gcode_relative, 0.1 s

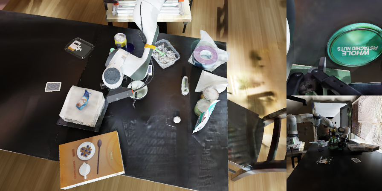R 626 -211 12, -43 -14 -89, 34 -94 -1, 88. Camera 1186 -33 950, -46 0 -89, -1 100 0

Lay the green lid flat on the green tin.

G91 G1 X0.2 Y0.2 Z-0.7 A0.0 B0.0 C0.0 S87.4
